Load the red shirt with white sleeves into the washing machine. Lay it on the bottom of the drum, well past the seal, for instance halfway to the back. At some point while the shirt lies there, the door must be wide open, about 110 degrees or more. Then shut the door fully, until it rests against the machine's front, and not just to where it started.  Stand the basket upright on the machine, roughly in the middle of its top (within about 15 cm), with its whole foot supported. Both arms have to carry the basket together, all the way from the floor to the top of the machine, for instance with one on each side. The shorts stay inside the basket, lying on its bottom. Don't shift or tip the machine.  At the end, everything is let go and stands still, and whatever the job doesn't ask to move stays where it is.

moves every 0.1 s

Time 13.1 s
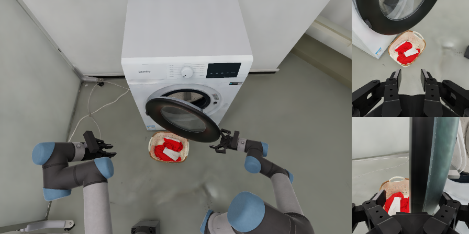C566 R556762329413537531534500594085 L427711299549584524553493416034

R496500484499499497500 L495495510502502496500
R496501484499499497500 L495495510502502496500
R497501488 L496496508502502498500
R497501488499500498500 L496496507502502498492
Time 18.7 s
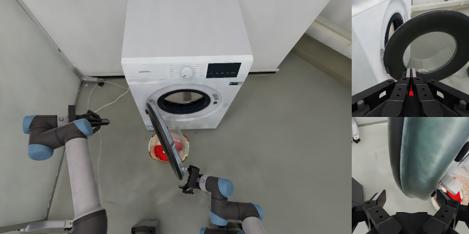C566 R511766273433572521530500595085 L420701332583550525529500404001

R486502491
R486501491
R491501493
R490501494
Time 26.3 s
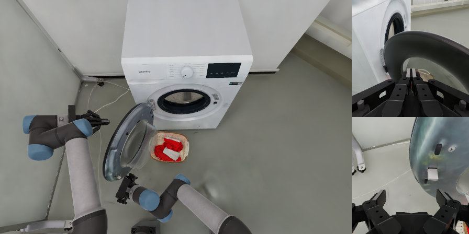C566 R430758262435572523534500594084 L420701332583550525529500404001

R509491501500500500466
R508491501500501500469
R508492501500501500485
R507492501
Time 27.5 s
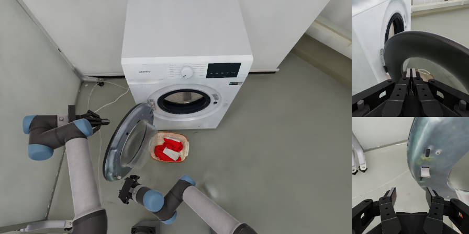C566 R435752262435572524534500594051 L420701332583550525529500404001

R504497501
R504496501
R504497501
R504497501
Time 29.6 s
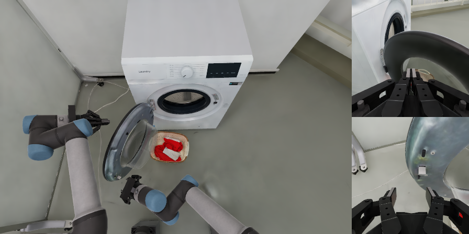C566 R438750262435572524535500594051 L420701332583550525529500404001

R527552516501498489500
R554595525500496479500
R575618524498494473500
R577610514496493474500
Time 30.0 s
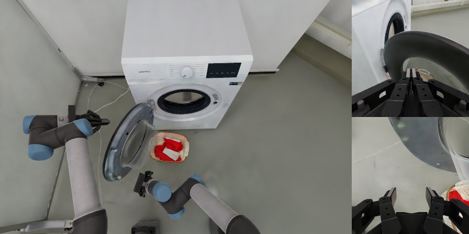C566 R457781270454586521529492595051 L420701332583550525529500404001

R558578505496494481500
R529538500497497491500
R508511499499500497500
R501502499
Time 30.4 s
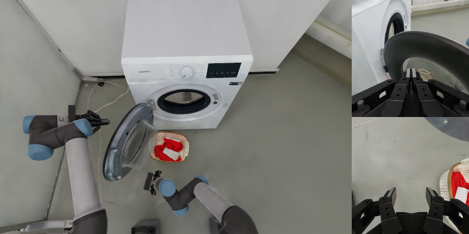C566 R468795271464592517524492597051 L420701332583550525529500404001

hold
hold
hold
R501503505499499500500
R507509519498498498500
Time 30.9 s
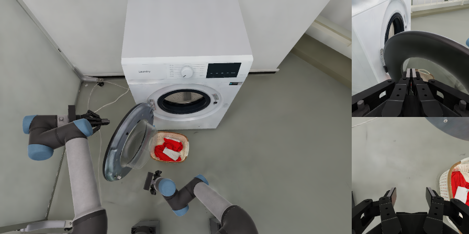C566 R468796272464592516524492597051 L420701332583550525529500404001

R517517540497496497500
R528525560495495495500
R539531573493494496500
R549535579492494497500
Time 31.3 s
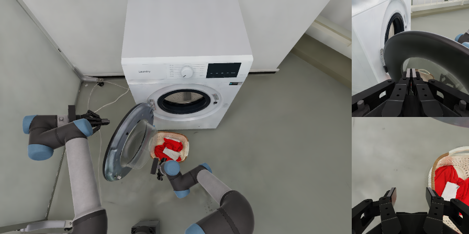C566 R478804293468594508517497598051 L420701332583550525529500404001

R559537579492494499500
R564537575492494501500
R565534566493494502500
R560529555494495503500
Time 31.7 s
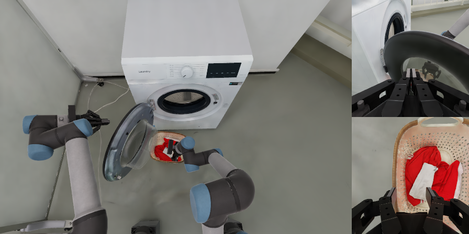C566 R501817319467594497510507599051 L420701332583550525529500404001

R550523540496496503500
R533515525497498503500
R515507511
R504502504
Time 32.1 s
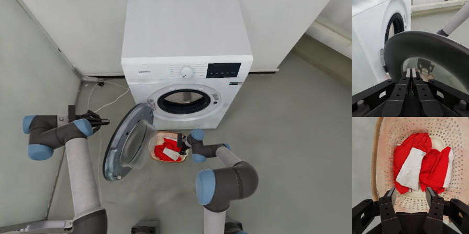C566 R511822328465593493507510599051 L420701332583550525529500404001

hold
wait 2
R497506500
R495512499
R494516498
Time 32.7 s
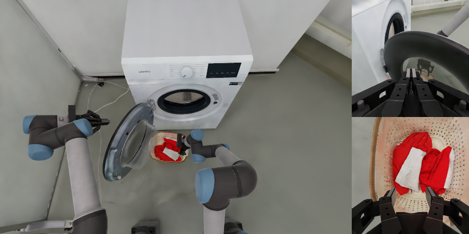C566 R511824328465593493507511599051 L420701332583550525529500404001

R495512498
R494512498
R493513498
R492516498
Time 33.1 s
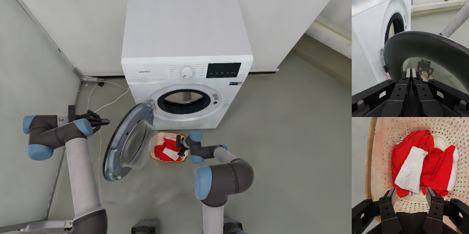C566 R509829327465593492507511599051 L420701332583550525529500404001

R492515499
R492515499
R492515498
R494512498
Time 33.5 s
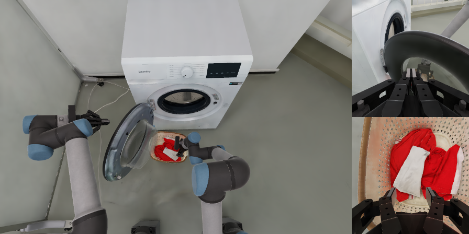C566 R507835326465593492507511599051 L420701332583550525529500404001

R494512498
R494512499
R492515499
R492515499
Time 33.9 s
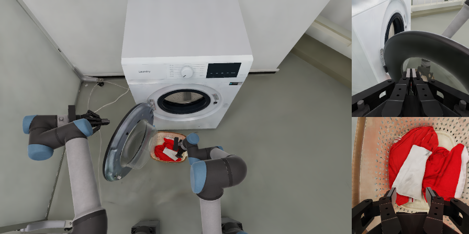C566 R505839326465593492507511599051 L420701332583550525529500404001

R492516498
R492516498
R493514498
R493513499
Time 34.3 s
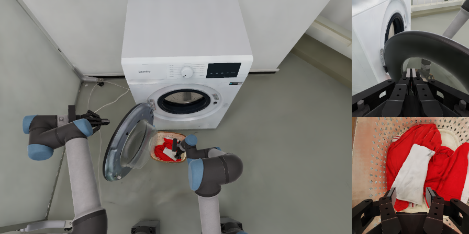C566 R503845326465593492507511599051 L420701332583550525529500404001

R494512499
R494512499
R494511498
R494510499
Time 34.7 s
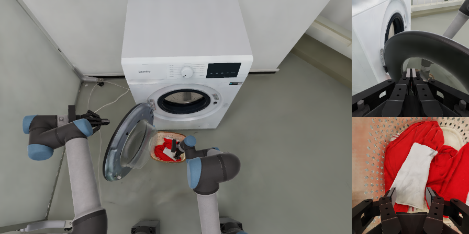C566 R501849325465593492507511599051 L420701332583550525529500404001

R494509499
R495508499
R496508499
R496507499
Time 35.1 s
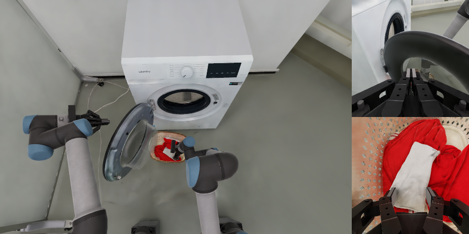C566 R500852325465593492507511599051 L420701332583550525529500404001

R496506499
R496505499
R497505499
R497504499
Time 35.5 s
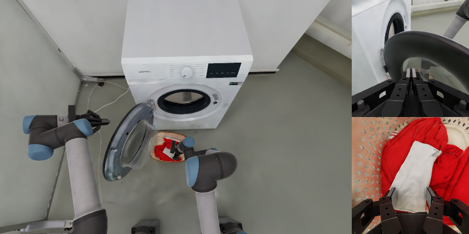C566 R500854325465593492507511599051 L420701332583550525529500404001

R497504499
R496504499
R497504499
R497503499
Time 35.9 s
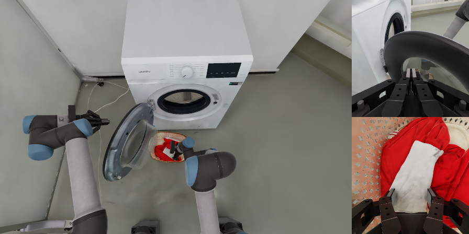C566 R499855325465593492507511599051 L420701332583550525529500404001

R497503500
R497503500
R497503500
R498502499
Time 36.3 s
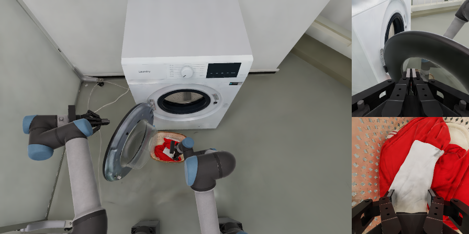C566 R499856325465593492507511599051 L420701332583550525529500404001

R497503499
R497503499
R497503499
R498503499
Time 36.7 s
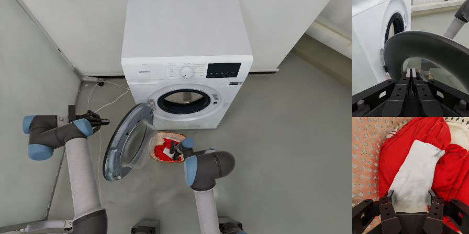C566 R498857325465593493507511599051 L420701332583550525529500404001

R498503499
R498502499
R498501499
R498500499
R498500499
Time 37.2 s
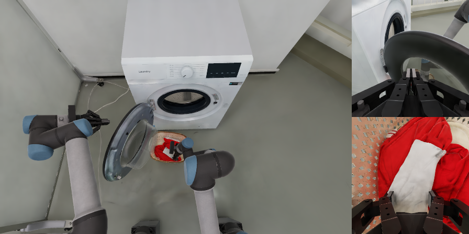C566 R498857325465593493507511599051 L420701332583550525529500404001

hold
hold
hold
hold
R500500500500499500460
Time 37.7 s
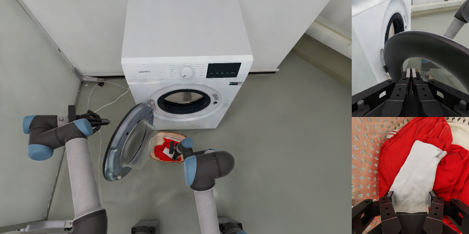C566 R498857324465593493507511599050 L420701332583550525529500404001

R500500500500499500460
R500500500500499500460
R500500500500500500467
R500500500500500500484
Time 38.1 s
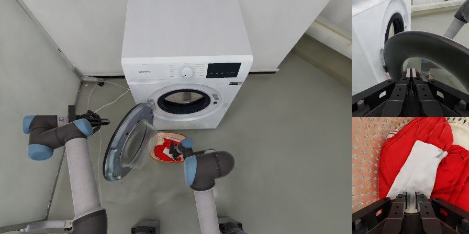C566 R498857324465593492506511599011 L420701332583550525529500404001

R500500500500500500489
R500500500500500500490
R500500500500500500490
R500500500500500500491
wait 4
R500494501
R500488501
R499483502
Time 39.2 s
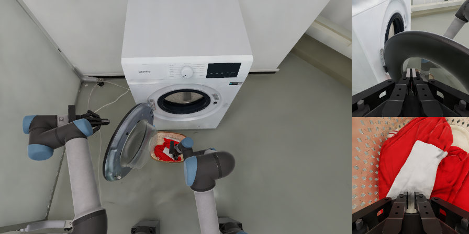C566 R498855325465593492506511599009 L420701332583550525529500404001

R499485502
R499485502
R500484502
R500481503
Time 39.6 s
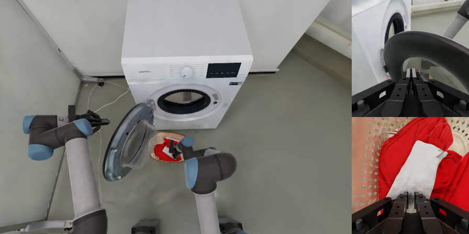C566 R497850325465593492506511599009 L420701332583550525529500404001

R500480503
R500480503
R500481503
R500484502
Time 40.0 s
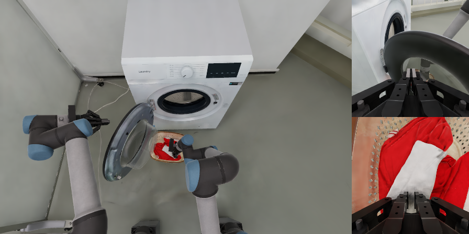C566 R497844326465593492506511599009 L420701332583550525529500404001

R501484502
R501482503
R501481504
R502481504
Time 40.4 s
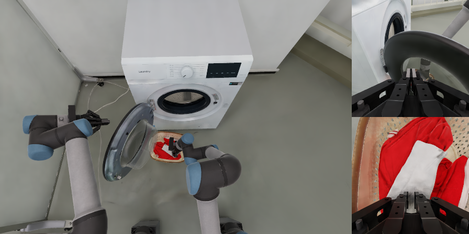C566 R497839326465593492506511599009 L420701332583550525529500404001

R502481504
R503480504
R502482503
R503482503
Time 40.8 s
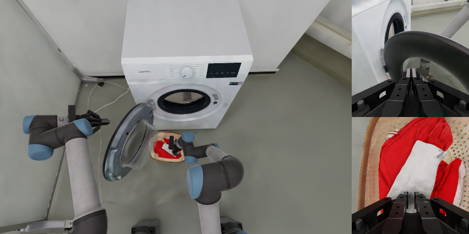C566 R497833327465593492506511599009 L420701332583550525529500404001

R503482504
R503480504
R503481504
R503480505
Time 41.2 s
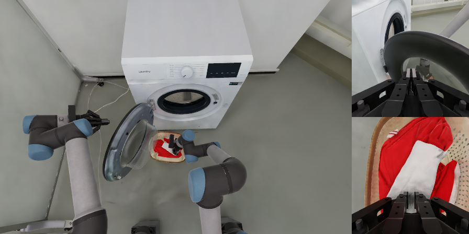C566 R498828328465593492506511599009 L420701332583550525529500404001

R503481505
R503481505
R503481505
R503481506
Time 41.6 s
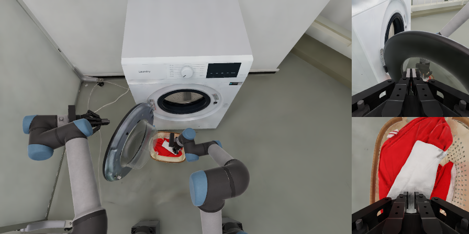C566 R498822328465593492506511599009 L420701332583550525529500404001

R503480506
R503480506
R503479506
R503480506
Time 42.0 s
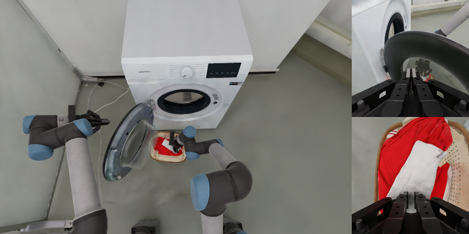C566 R499816329465593492506511599009 L420701332583550525529500404001

R502484505
R503484505
R503483505
R503480506
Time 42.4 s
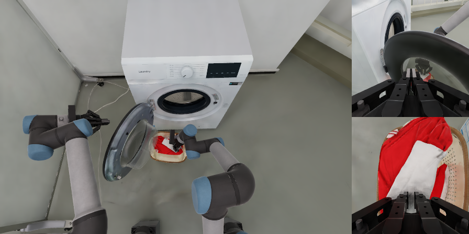C566 R499812330465593492506511599009 L420701332583550525529500404001

R502486505
R502491504
R502496503
R501496503
R501496503
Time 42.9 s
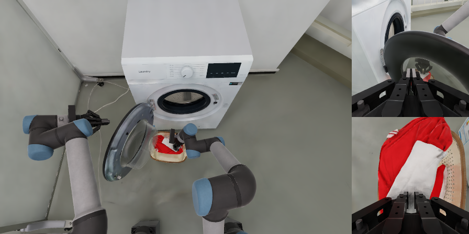C566 R499809331465593492506511599009 L420701332583550525529500404001

R501497503
R501498502
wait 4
R501498501
R502496502501504499491
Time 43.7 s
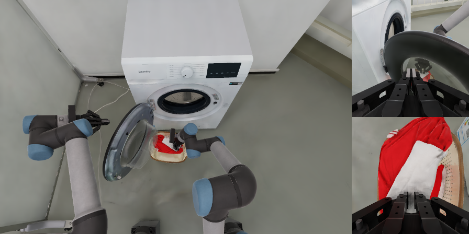C566 R500808331465593493507510599009 L420701332583550525529500404001

R504493504503508498491
R505490506504512497491
R506486508505515496491
R507482509506519496491
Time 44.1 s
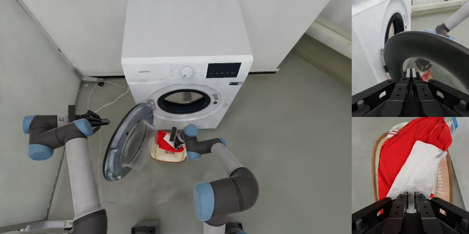C566 R502804335468595503523504597009 L420701332583550525529500404001

R508478509508523497491
R509475509509525499491
R510471508510527500491
R511468508510528502491
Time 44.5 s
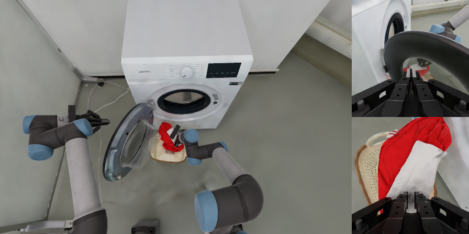C566 R506794339473593524552493585009 L420701332583550525529500404001

R512465507511530504491
R513463506512530506491
R513461503512529507491
R512461501512528509491
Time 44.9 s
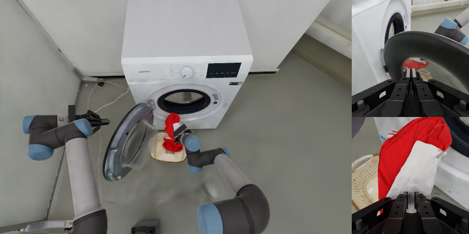C566 R511780342480586547580487558009 L420701332583550525529500404001

R512462499512526510491
R511464498512524511491
R511467496511521511491
R509471496509518511491
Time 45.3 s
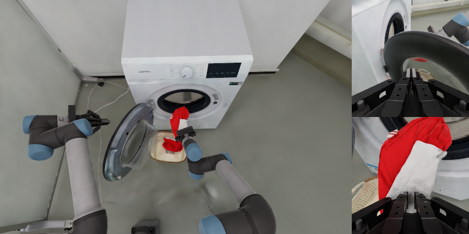C566 R515766342485575564595493530009 L420701332583550525529500404001

R507477495508515509491
R505483495506511507491
R502490495504506504491
R501497497501502502491
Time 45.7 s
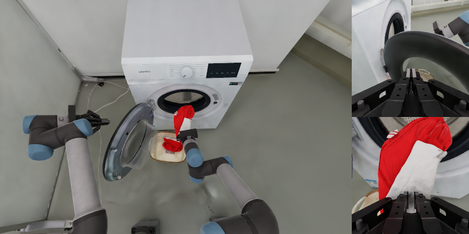C566 R518760341488569571598500517008 L420701332583550525529500404001

R499501498
R499502498
R499502498
R499502498
R499502498
R499502499
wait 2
R499501506
R498500525500501500492
R497499551501502500492
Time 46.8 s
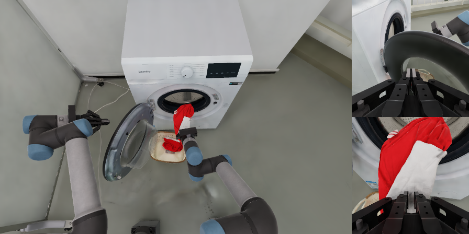C566 R517760346488569571599500517008 L420701332583550525529500404001

R496500574501503500492
R497502587501503500492
R498505592501504500492
R501507589502504500492
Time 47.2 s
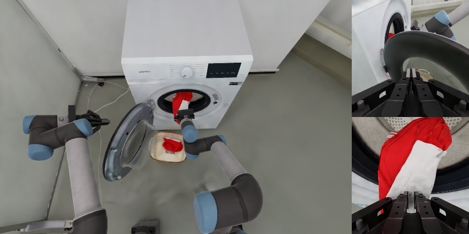C566 R514760376491568573599500513008 L420701332583550525529500404001

R502509579502503500492
R503509562
R503508540500502500492
R503505518
